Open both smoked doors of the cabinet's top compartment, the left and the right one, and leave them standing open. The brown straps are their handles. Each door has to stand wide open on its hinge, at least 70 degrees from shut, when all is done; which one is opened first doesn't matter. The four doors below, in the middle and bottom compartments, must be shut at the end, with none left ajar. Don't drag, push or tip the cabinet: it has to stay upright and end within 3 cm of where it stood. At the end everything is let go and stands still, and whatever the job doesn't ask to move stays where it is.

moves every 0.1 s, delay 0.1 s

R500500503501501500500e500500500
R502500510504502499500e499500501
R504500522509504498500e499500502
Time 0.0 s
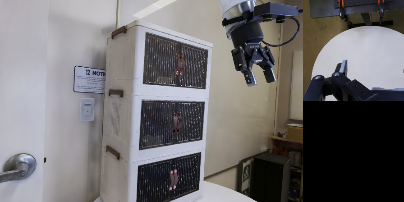C502 R575491371530594486416520450087e636411295

R506499538516507496500e498500504
R508497553522510495500e497500506
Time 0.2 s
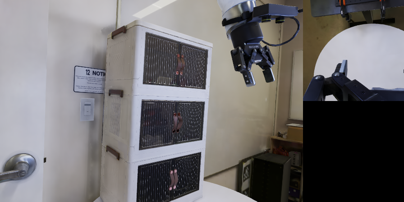C502 R575491375531595491415524454087e636411296

R509494564527511495500e496500508
R508489573531512496500e496500509
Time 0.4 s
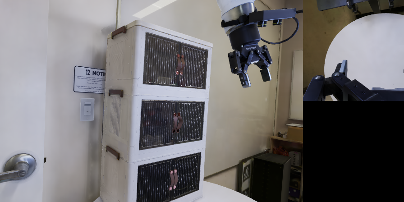C502 R577490384534594502413532462087e636411296

R505484579534512498500e495500510
R502477583537512500500e494500511
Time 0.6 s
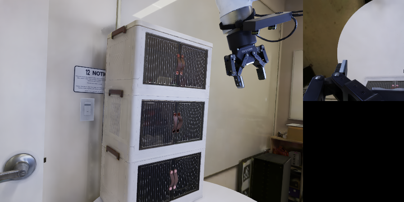C502 R578489396536592516412539473087e636411297

R497471585539511502500e494501512
R491465585541509504500e493501513
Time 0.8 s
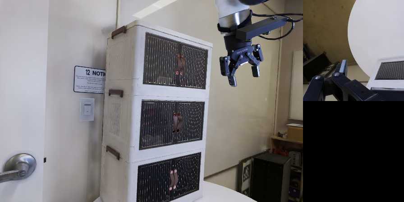C502 R578485408537587533411543487087e635411299

R484461583541506507500e492501514
R477458578540502509500e492501515
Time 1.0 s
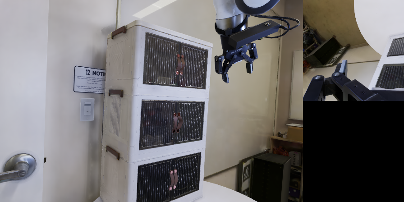C502 R577480420537578550410543500087e634411300

R470456571538499511500e492502516
R464457562535496513500e492502516
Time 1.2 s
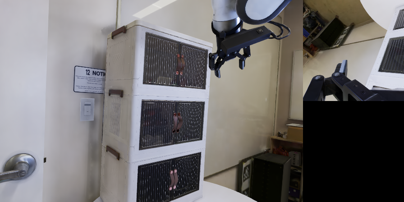C502 R573474431533568566408538508087e633411302

R458460553532492515500e492502516
R453465543529489515500e492502515
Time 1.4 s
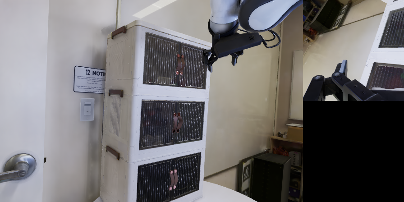C502 R567468440526557578405529510087e633412304

R451471533525486515500e492502515
R450478523520485515500e492502515
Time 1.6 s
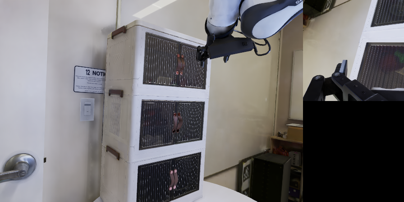C502 R560464445516547587402521507087e632412305

R452485516516484514500e493502514
R456491510512484513500e493502513
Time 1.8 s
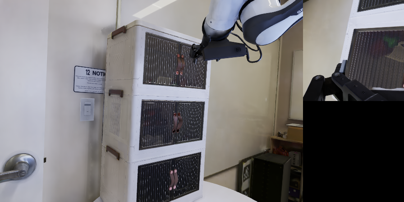C502 R553462447506539592401514500087e631412307

R459496505508484511500e494502513
R464500502505485509500e494502512
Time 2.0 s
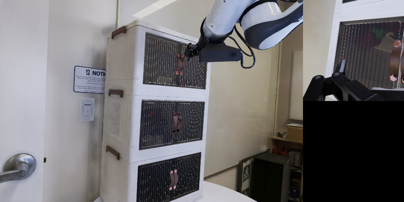C502 R547462447496535594401508492087e630412308

R469502500504486508500e495502511
R474502499503488507500e495502509
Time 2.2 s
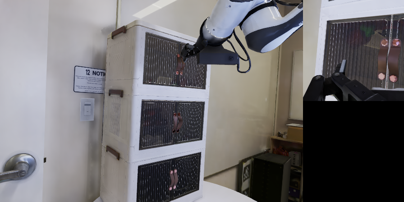C502 R542463446487533594401504485087e630413310

R479502499502491505500e496502508
R485499500501494504500e496501506
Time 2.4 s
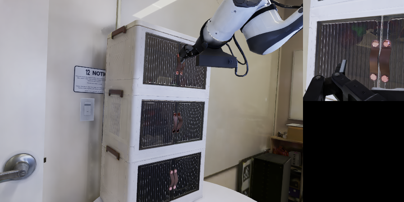C502 R540465445482532593402502480087e629413310

R489496502501496503500e497501505
R492494503501497502500
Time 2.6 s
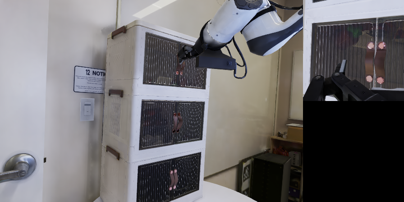C502 R539465445480532593402501479087e629413311

R494494504501498501500
R495494504
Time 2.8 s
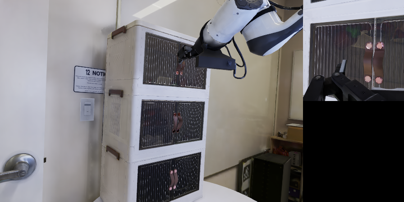C502 R538465445480532592402501478087e629413311

R495494504
R496495504
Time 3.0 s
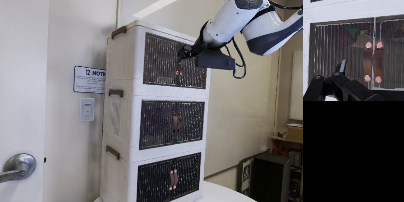C502 R538464445479532592402501478087e629413311

R497497503
R497499501
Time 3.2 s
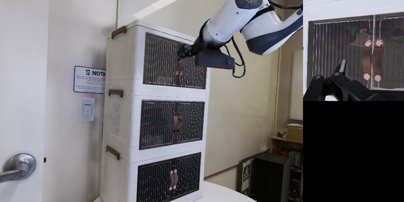C502 R537464446479532592403501477087e629413311

hold
hold
